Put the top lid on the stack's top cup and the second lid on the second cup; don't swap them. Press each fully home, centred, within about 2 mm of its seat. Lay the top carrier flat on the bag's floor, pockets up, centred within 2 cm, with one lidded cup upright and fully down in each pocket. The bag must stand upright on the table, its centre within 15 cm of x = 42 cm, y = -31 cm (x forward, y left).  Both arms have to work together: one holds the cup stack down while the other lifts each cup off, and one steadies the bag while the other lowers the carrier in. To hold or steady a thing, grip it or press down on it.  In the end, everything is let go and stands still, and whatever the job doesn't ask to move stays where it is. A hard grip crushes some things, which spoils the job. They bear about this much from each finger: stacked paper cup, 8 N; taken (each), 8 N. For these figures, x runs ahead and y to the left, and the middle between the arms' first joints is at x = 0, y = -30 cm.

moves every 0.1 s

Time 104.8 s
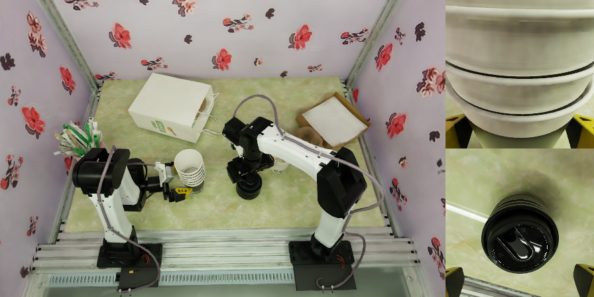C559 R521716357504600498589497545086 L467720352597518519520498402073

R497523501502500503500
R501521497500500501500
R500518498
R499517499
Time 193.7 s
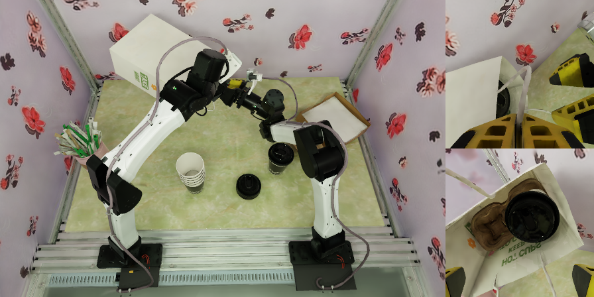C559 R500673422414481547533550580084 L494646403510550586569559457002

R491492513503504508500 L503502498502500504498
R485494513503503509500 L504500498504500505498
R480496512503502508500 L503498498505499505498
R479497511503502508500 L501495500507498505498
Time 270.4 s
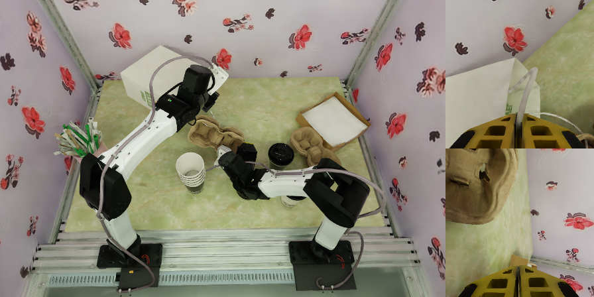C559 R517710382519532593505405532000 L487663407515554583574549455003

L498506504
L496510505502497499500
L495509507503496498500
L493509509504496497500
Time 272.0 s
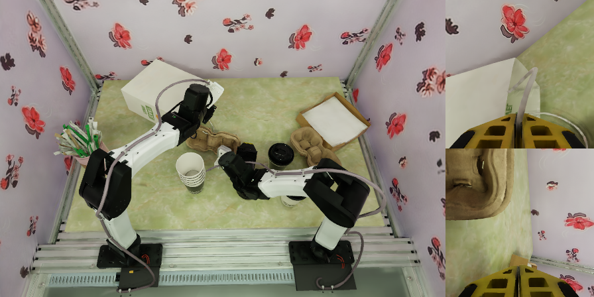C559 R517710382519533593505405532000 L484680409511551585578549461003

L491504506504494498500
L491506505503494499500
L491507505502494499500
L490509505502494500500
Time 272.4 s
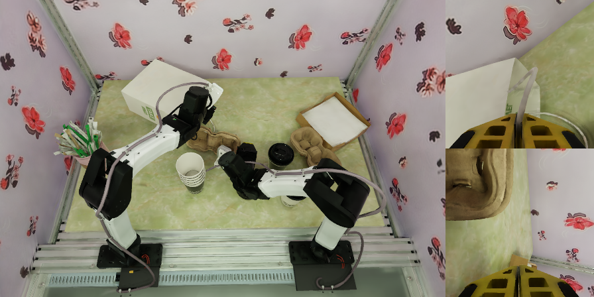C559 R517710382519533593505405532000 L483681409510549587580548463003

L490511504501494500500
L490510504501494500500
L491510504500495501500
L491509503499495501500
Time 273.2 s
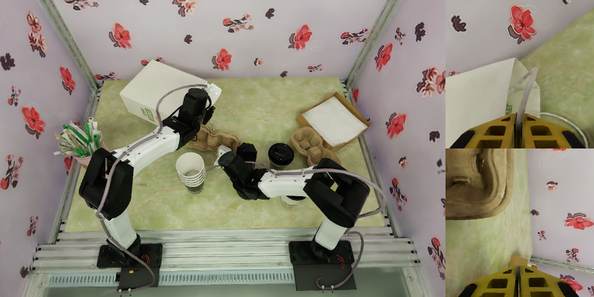C559 R517710382519533593505405532000 L482681409508547588581548467003

L495508502499497501500
L497508502
L499507501
L500507501
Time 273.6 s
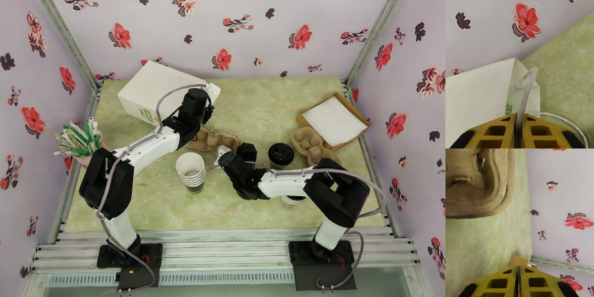C559 R517710382519533593505405532000 L481682410506546589582548470003

L500506500
L501506500
L501505499
L501504499
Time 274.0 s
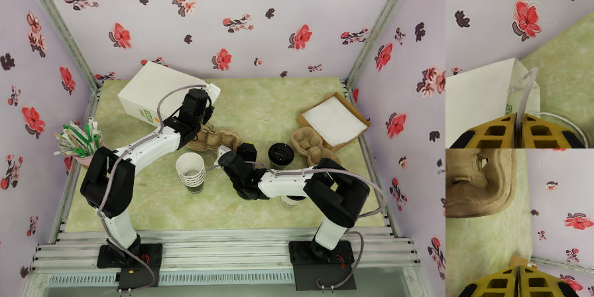C559 R517710382519533593505405532000 L481683410505546588582548470003

L501502498
hold
L501498499
L501497499
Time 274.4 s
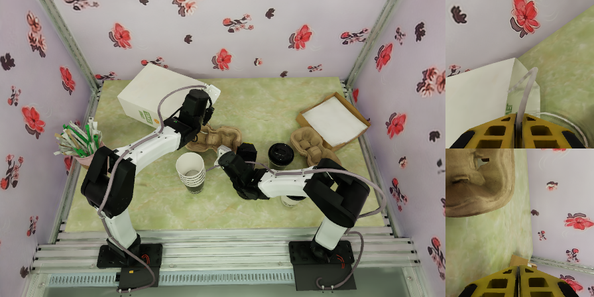C559 R517710382519533593505405532000 L481684410505548588582549469003

L501496499
L501496500
L501496500
L501496500
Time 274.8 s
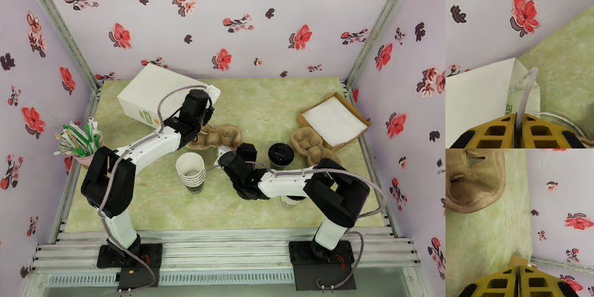C559 R517710382519533593505405532000 L481684410505548588582549469003

L501496500
L501496500
L500498500
L499499500
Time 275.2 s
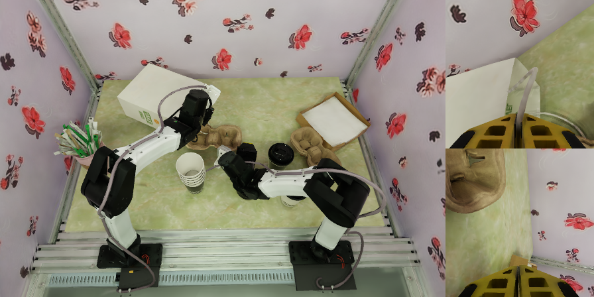C559 R517710382519533593505405532000 L481685410505548587582549469003

L498501501500500498500
L497500502500500497500
L497500502501499496500
L497501502501499496500
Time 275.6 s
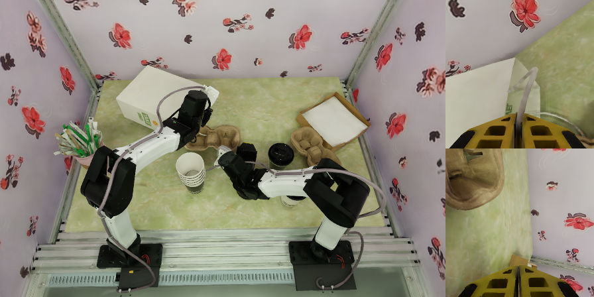C559 R517710382519533593505405532000 L479687410504550587582549469003

L499499502501500496500
L501495503502500496500
L501493505502500496500
L501493506503499496500
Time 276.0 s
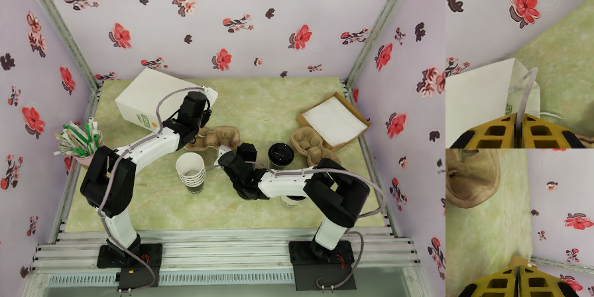C559 R517710382519533593505405532000 L478688410503551586582549469003

L500493508503499496500
L499492511503499496500
L499492513503499496500
L499492514503499496500
L500492516503499496500
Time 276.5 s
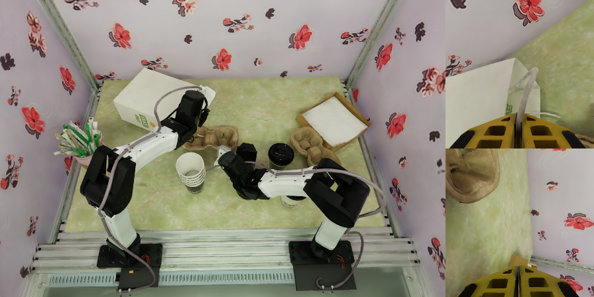C559 R517710382519533593505405532000 L476688411502551586582548470003

L501491517503499496500
L501491517503499496500
L501491516503499496500
L502491515503499496500
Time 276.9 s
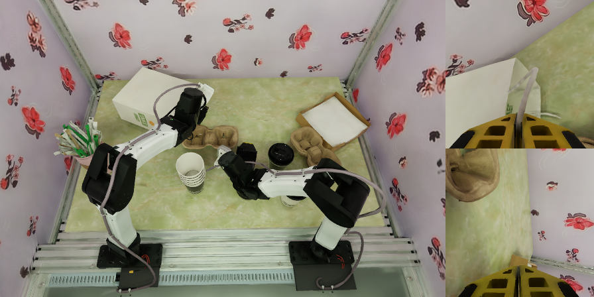C559 R517710382519533593505405532000 L475688414501551586583548471003

L502491515503500497500
L503491513503500497500
L504491510503500497500
L505491509503500497500
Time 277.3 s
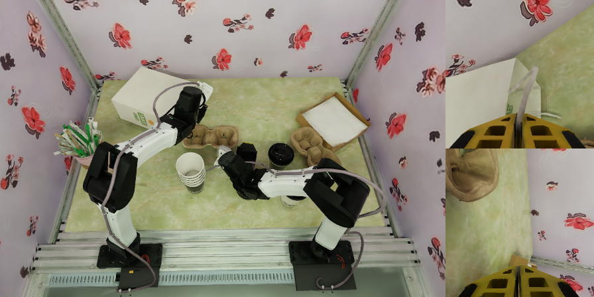C559 R517710382519533593505405532000 L474688415500551586583548472003

L505491509503500497500
L505491509503501497500
L505492507502501497500
L503493505502500497500
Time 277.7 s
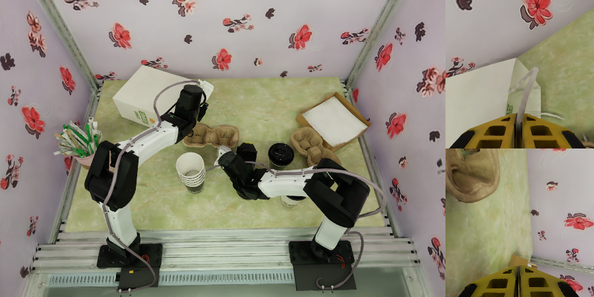C559 R517710382519533593505405532000 L475687417501550587584547472003

L502494503
L501497501
hold
hold
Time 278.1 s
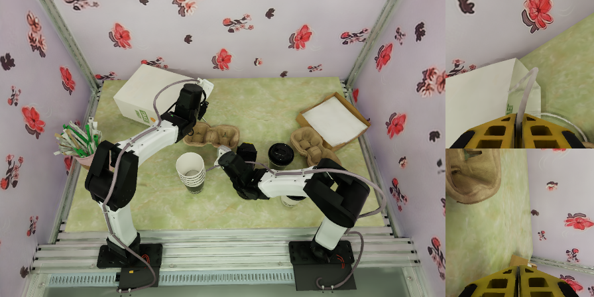C559 R517710382519533593505405532000 L475686417502549587584546473003

hold
hold
hold
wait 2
R501505499494501504500
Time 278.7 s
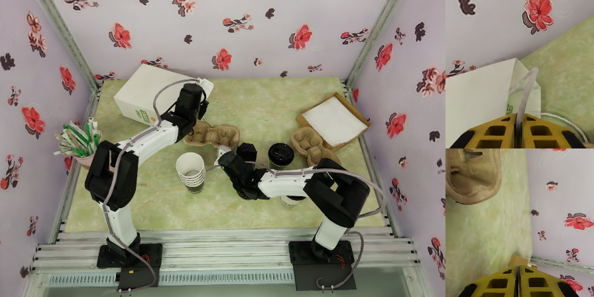C559 R517710382519533593505405532000 L475686417502548587585546473003

R502510497487501508500
R500508500485503513500
R500507503485505516500
R500509505484508517500
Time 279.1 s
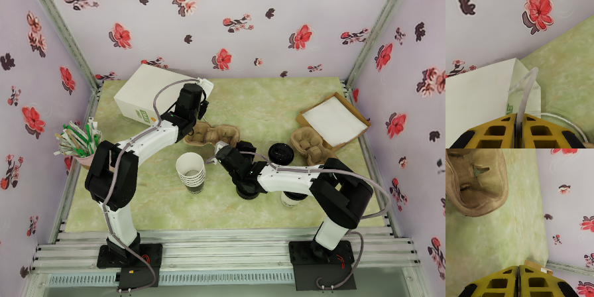C559 R514709382514543589515410541000 L475686417502548587585546473003

R501512505483509516500
R500515504483509516500
R500520503482509515500
R500526502481509513500
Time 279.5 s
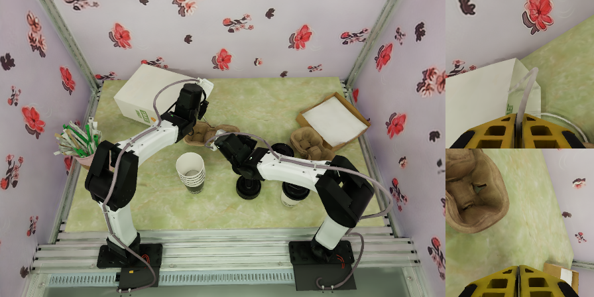C559 R512705386510557582538422550000 L475686417502548587585546473003

R499528502480509513500
R498529502479509512500
R497527502479509513500
R496527503480509513500
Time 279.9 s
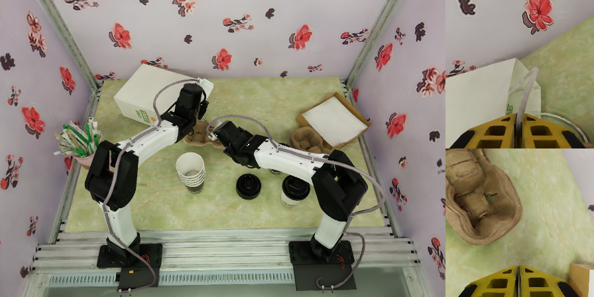C559 R510707389506569572553437557000 L475686417502548587585546473003

R495527502480508513500
R494528502479508513500
R494527502479508513500
R493526503479508514500
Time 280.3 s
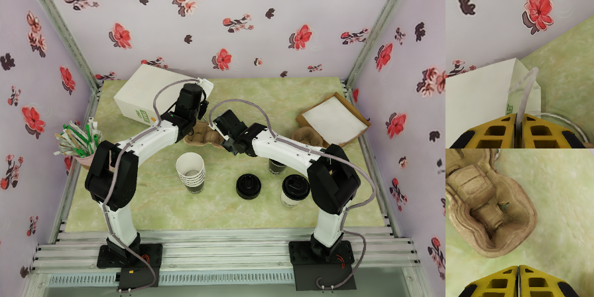C559 R508708392499578562564453560000 L475686417502548587585546473003

R494527502479508513500
R493527502479508513500
R493528502479508513500
R492528503479508514500
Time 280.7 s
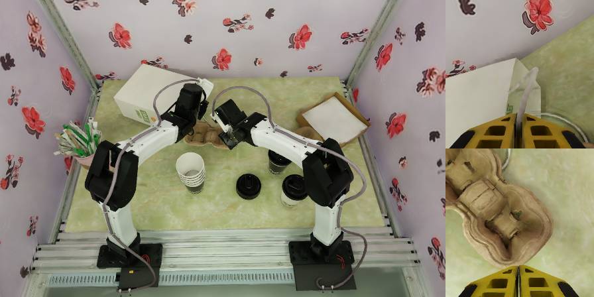C559 R505710395490586551574472561000 L475686417502548587585546473003

R492527505480509514500
R493530509483508512500
R494532512485507509500
R496537511488505505500
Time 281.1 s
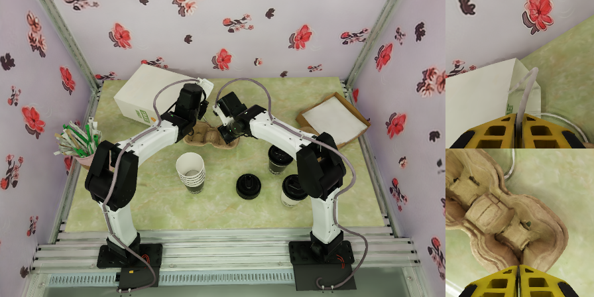C559 R502714400481589541582491557000 L475686417502548587585546473003

R498539511491504503500
R499540508493503501500
R497538510495502501500
R496536512496502501500
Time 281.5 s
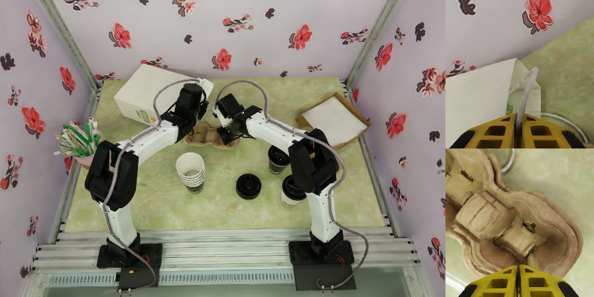C559 R502721401482591537583494556000 L475686417502548587585546473003

R496535513497501501500
R498532512497502501500
R499530510497502500500
R503526506496497499500
